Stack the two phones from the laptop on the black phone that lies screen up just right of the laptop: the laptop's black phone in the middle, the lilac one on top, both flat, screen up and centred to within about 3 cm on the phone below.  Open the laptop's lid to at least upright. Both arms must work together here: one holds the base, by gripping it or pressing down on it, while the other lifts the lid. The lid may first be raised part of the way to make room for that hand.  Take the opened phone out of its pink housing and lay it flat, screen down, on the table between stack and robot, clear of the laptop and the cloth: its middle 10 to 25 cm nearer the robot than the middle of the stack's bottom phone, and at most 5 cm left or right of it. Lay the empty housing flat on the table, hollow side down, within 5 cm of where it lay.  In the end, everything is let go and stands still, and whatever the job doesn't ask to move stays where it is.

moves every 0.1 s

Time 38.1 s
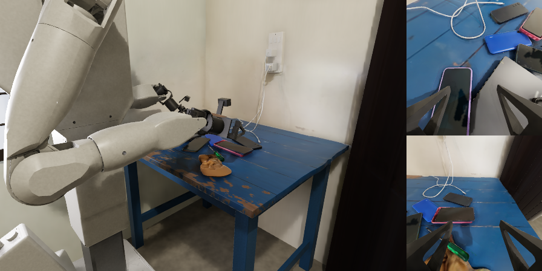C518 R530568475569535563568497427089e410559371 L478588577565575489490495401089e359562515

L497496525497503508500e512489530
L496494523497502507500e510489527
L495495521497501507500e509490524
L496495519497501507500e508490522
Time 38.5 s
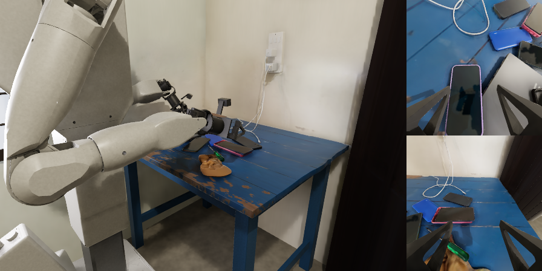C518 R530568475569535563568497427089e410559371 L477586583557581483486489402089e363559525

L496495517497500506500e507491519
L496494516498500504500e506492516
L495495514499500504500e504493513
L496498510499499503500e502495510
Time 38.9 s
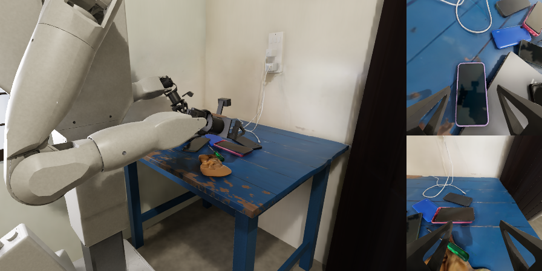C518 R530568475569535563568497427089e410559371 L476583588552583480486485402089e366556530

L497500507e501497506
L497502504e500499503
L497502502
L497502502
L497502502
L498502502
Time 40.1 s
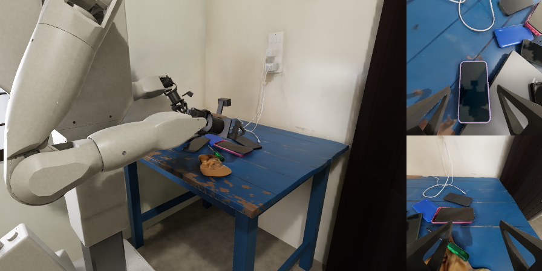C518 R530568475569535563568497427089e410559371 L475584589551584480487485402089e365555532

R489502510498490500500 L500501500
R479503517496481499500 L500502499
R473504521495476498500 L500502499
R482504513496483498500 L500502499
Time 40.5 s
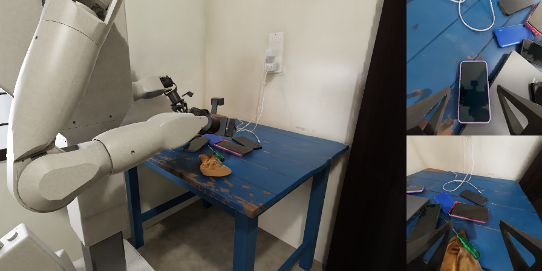C518 R521569483551537578585494448089e420558361 L475584589551584480487485402089e366555531

R484503512496483498500 L500502499e507503494
R486501512497487499500 L500502499e508504493
R481501517496481498500 L502503498
R488500512497486498500 L503504495
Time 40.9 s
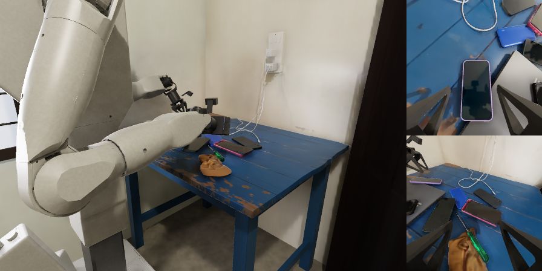C518 R513570488533540585594491468089e431557355 L475583591551584481488485402089e367556530

R481501517496481498500 L501504496
R472503524495474498500 L500505497
R467503529494469497500 L500506497
R474500527495469495500 L500507496499500501500e506504492
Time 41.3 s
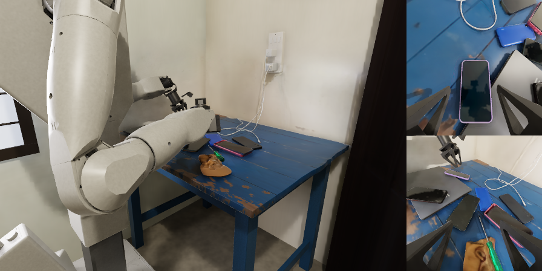C518 R498572498499546589599490506089e449555353 L475585590551584481488485402089e367556530

R480498524496473496500 L500507496e507504491
R490498517497483497500 L502505496
R489498517497484497500 L501505496
R487501513498486498500 L500504498
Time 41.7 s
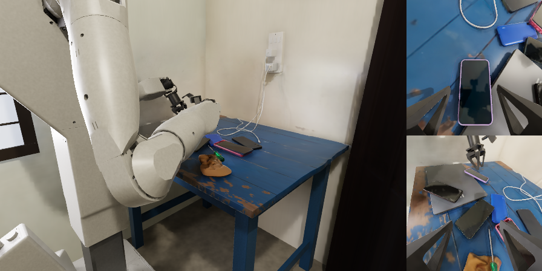C518 R490573505476550583593489534089e467554358 L475586590550584480488484402089e369557528

R484501516497483498500 L500505498
R492499513498486498500 L500504497
R489499516498484497500 L500505497e505504492
R489498515498486498500 L500504497e506504492
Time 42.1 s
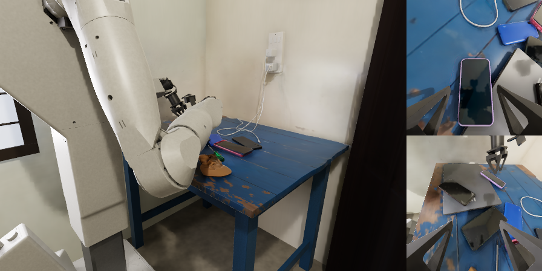C518 R483574510459553574583489554089e477554365 L474587590551584481489485402089e369557527

R487499517498484498500 L501505496
R489498515498486498500 L501504496
R489498518498485497500 L500505497
R488498516499486498500 L500504497
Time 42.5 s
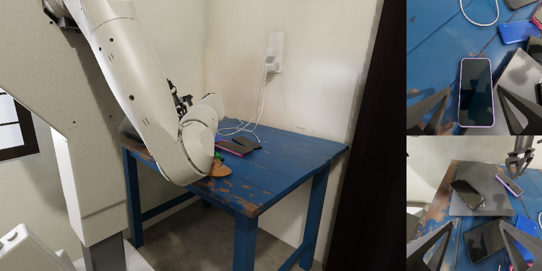C518 R477575514446557562571491570089e485553374 L474588590551584481488484402089e370558526

R484498520499484499500 L501504497
R488498517498486499500 L501504497
R486498520498484498500 L500504497
R487497517499486499500 L500503497e505503493
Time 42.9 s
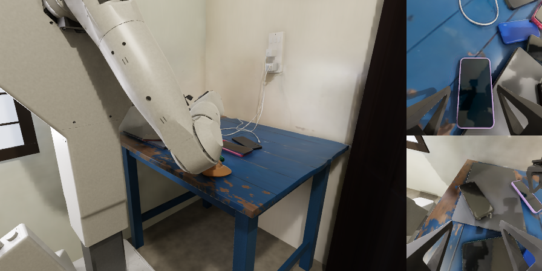C518 R469576520433560544551493586089e491553389 L474589590551584480488484402089e370558525

R485496522499483499500 L500504497e506503492
R486498516498486499500 L502503496
R480500523498481498500 L501504496
R472499527497474498500 L500505497
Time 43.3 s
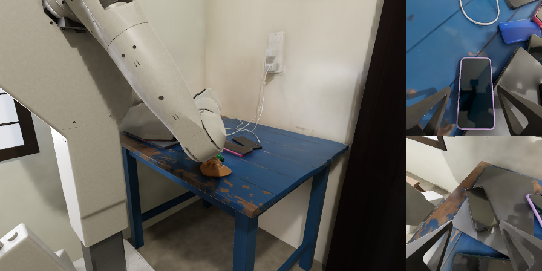C518 R461578525425562523528498596089e494552404 L474589590551584481488484402089e372559524

R468500533496470498500e512485578 L500505497
R471507530499479499500e507487561 L500505497
R477519521499486499500e503490541 L501504497
R487523511499495499500 L501504497
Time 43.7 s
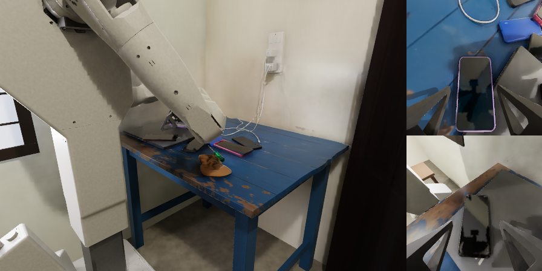C518 R450583534423564502502499600089e496549424 L474590589551584480488484402089e372559524

R492522502 L500503497
R497515498 L500502498
R498507499e503498500 L500502498e504502494
Re505497501 L501502498e505502495
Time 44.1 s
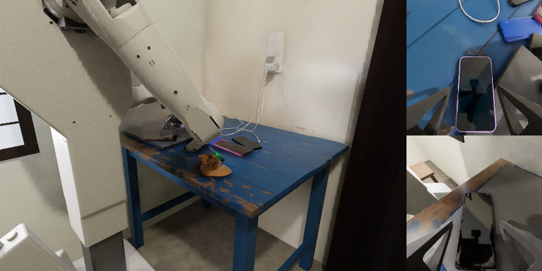C518 R448589533423564501502501600089e495550424 L474591590551584481488485402089e372559523

R501498501 L502502497
R504498501 L500501498
R504498501
hold
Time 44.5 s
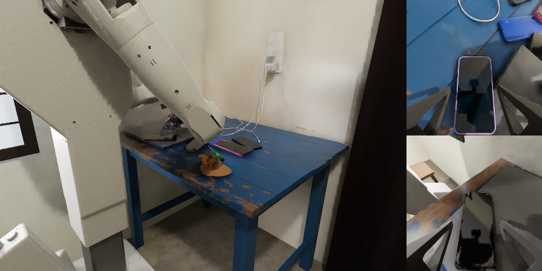C518 R449588533423564501502501600089e495549425 L474591589550584480488484402089e373559522

hold
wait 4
R498505501 L500504499
R496510502 L499509497
R495512503 L498514496
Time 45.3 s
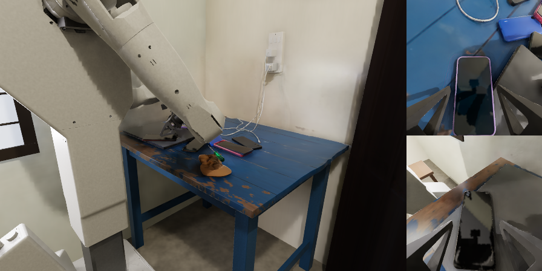C518 R449590534423564502502500600089e495549425 L474593588551584480487484402089e373560521

R493514502e501498504 L497518496
R491514502e501498505 L498512498
R492515501 L499504499
R498508503
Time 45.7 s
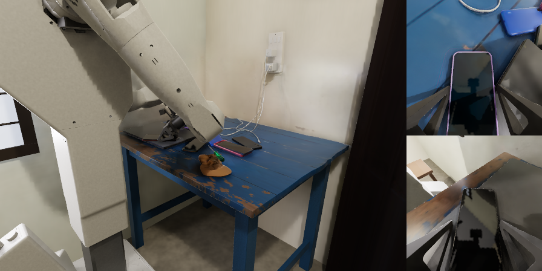C518 R446596534423564501502501600089e495549425 L473597587550584479488483402089e372561520

R497502502
R497500501
R497501501
R497501501
R497501501
hold
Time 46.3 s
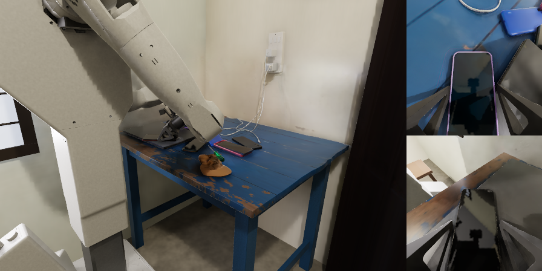C518 R446595534423563501502500600089e495549426 L473597587550584479488484402089e372561520

hold
hold
hold
hold
L501497501
L501495502
L501498502
L500502501
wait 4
R500500500500500500460 L500500500500499500460
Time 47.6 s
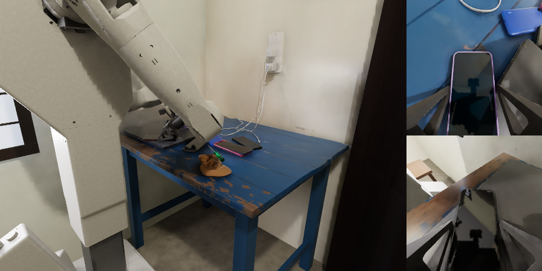C518 R446596534423564501502500600083e495549426 L473597587550584480488484402086e372561520

R501500500500500500460 L501500500500499500460
R500500500500500500460 L500500499500500500460
R500500500500500500460 L500500500500500500460
R500500500500500500460 L500500500500500501460
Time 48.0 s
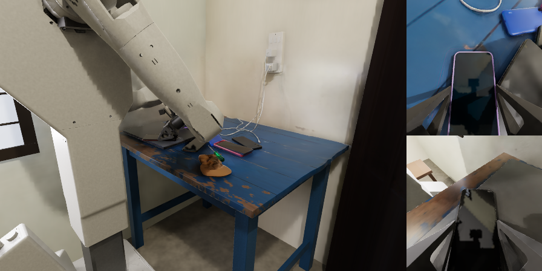C518 R446596534423564501502500600077e495549426 L473597587550584480488484402082e372560520

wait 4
R501489500 L501495500
R500478500 L501492500
R507473498501507500490 L500486500
R514471497502515501490 L500480501
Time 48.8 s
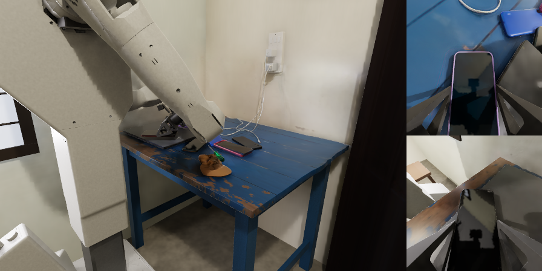C518 R446588535424564507508499600077e496549422 L473595586549585479488483402082e372560520

R525483493501524501490 L502475500501502499490
R529499486499529500490 L503474500501503498490
R525506481499530501490 L506478496501508497490
R522504480499529502490 L510484491501512497490
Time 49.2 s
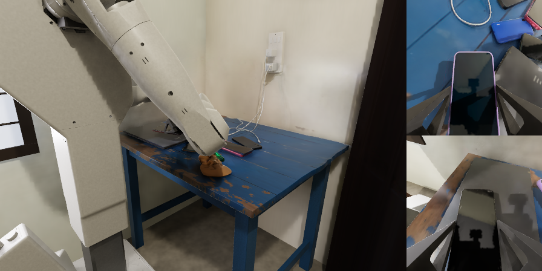C518 R459586533434565539549497587077e496552404 L475587585549584477481484403082e372559523

R520502482500529502490 L513489487502515497490
R518500487501527502490 L513491487502515496490
R510499490501517502490 L507494494501509497490
R509500490500516502490 L507495494500509498490e495492516
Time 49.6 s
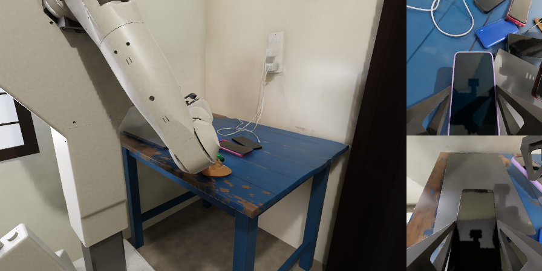C518 R467587529452564560576497565077e488555388 L479585580548582469464486408082e373557526

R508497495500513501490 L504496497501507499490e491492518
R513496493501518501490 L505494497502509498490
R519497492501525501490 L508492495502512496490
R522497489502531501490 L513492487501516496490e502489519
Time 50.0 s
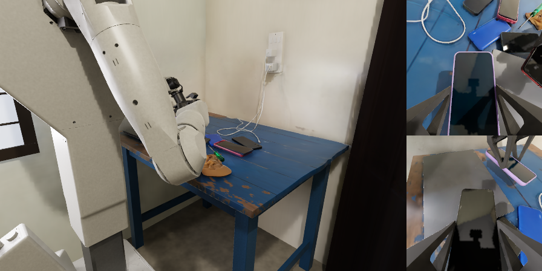C518 R477586528473564572592495538076e478558381 L482584576545581463450489414082e373555532

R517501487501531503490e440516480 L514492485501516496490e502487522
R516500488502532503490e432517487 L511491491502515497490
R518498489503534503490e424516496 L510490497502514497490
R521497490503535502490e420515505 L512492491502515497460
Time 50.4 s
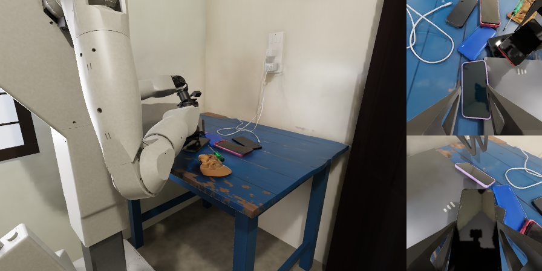C518 R486587524501563578600494503076e459563376 L487581572541580456433493426049e375551537

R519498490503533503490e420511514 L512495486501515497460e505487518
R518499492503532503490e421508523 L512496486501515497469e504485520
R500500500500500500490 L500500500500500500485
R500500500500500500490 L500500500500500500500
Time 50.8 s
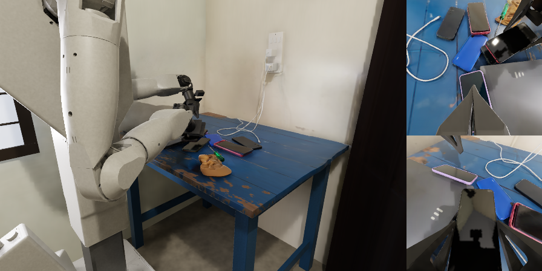C518 R489588522521562575597498475076e438566380 L492578567537579451423497437000e378547542

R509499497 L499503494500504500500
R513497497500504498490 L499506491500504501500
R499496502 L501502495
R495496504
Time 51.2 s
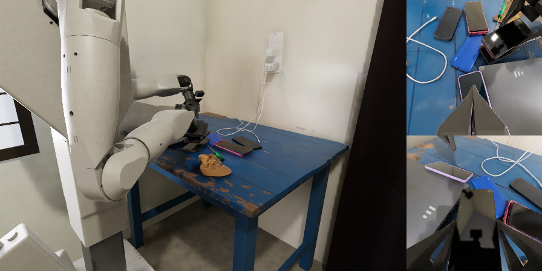C518 R493588520525563574596495472076e439566379 L492579564535579449420497440000e378547543

R498495503
R499495503 L499502499
R499496502
R500498501
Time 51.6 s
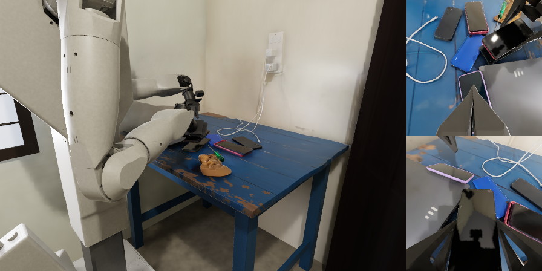C518 R492588520525562574596495472076e438566380 L492579564535579449420496439000e378547543

R500498501
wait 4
R502506501501503500490 L499502504497497502540
R503512501502507500490 L497505507495494505540
R502516500502509501490 L495510514490488509540
R499518498501508502490 L495512517487485512540e502489514
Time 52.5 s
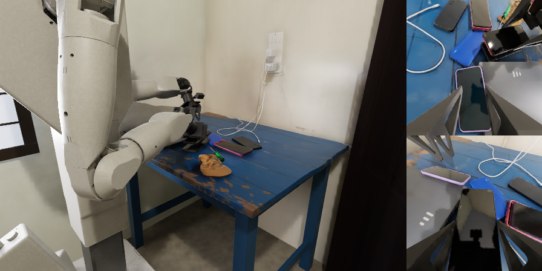C518 R493591522530560574593497464076e434566382 L489584567533576445430481431051e378547543

R499515498500504502490 L495517513489487511540e500489515
R500511498 L494519514493490508531
R502508498 L494518510497494503515
R502508498 L495520499499498501505
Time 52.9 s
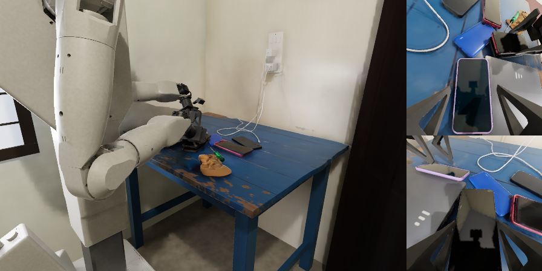C518 R493594521531560574593498462076e430566383 L487591572534574442441469425089e378545545

R501506498499500499514 L498510496e495498504
R501504498499500499514 L500505496e496497505
R501502498499500500513
R501504497 L500497507
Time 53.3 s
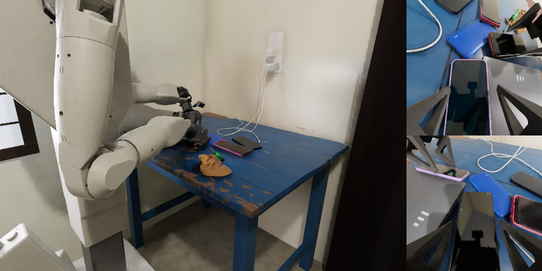C518 R493594522531559574593498462088e430566383 L487594568533573441441467427089e377546545

R501504497 L499498505
R501504497 L500499502
R500504498
R500503498
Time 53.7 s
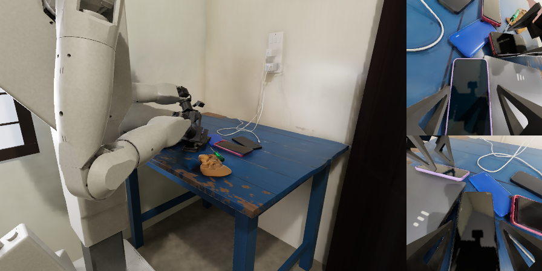C518 R493594522531560574593498462088e430566383 L487593569533574441441468426089e377545545

hold
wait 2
R500490499 L500500502
R500479500 L500500503
R504465492502498499500 L500500504
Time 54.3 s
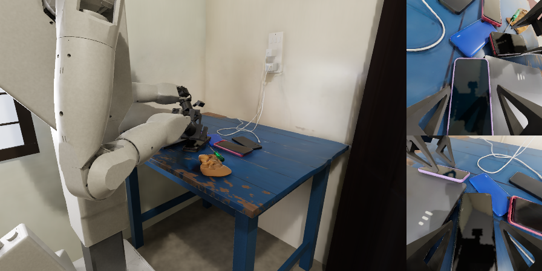C518 R493590521531560574593498463088e431566381 L487593570533574441441468426089e377545546

R508458483504495499500 L500501503e498494508
R517466460507489499500 L500501503e497492510
R523479442508484499500 L499500505
R524485429509480499500e546465411 L500499505
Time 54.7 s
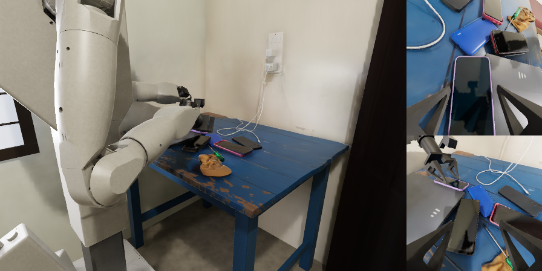C518 R499578510522553582597501474088e440562368 L487594571533574441441468426089e376543548

R523484426509479499500e544458412 L500499502
R518482439508482499500e536462428
R519480435509480498500e535456429 Le497495507
R513485449506485498500e525465447 Le497494508
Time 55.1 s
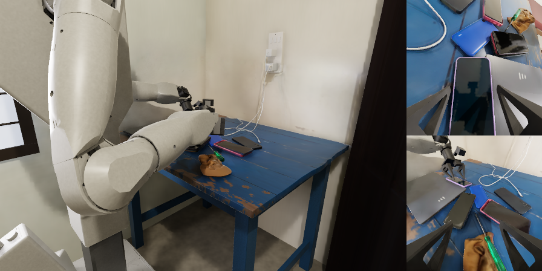C518 R505572492506544590600502493088e451552348 L487594570533574441441468426089e376542549

R516486443507483499500e524460447 L499499503
R515488445507484500500 L500499502
R516492448506486499500
R509496462504490500500 L500502498
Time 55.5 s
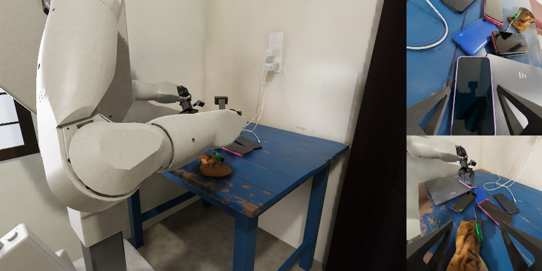C518 R513565473488535593599499513088e459539332 L487593571534574442441468426089e376542550

R504499475502493501500 Le497494507
R500501488501496501500 Le497494507
R500500496 L499498504
L500499502
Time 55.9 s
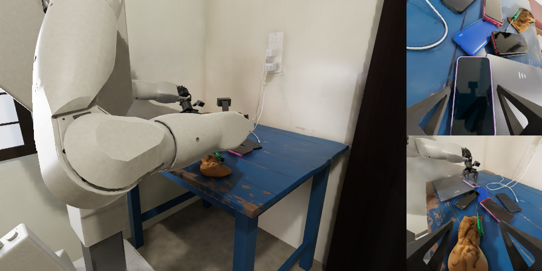C518 R513565467482533593598500519088e460536329 L487593571534574441441468426089e375540552

L500501498
L500502497
hold
hold
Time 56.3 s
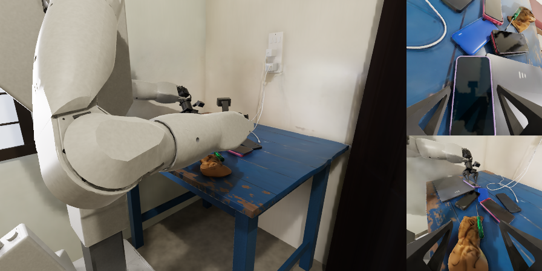C518 R513565467482533593598500519088e460536329 L487594571533574441441468426089e375540552

hold
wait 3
L499504499501500499500
L499508498502500498500
L497510497
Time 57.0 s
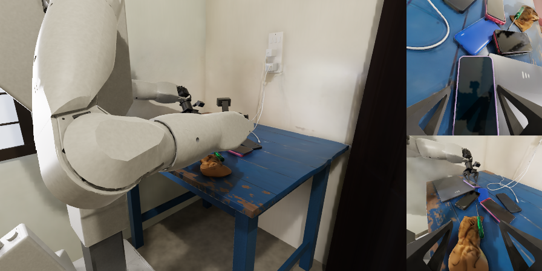C518 R513565467482532593598500519088e460536329 L488594572535575443440471425089e374540552

L496511496
L497508497
L499504498
L499502499
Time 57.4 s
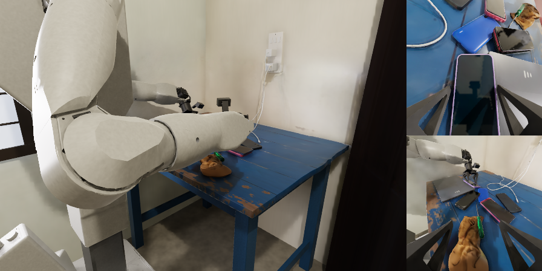C518 R513565467482532593598500519088e460536329 L487596571535575443440471425089e374541551

L499502499
L499502499
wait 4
L500502499
L499503499
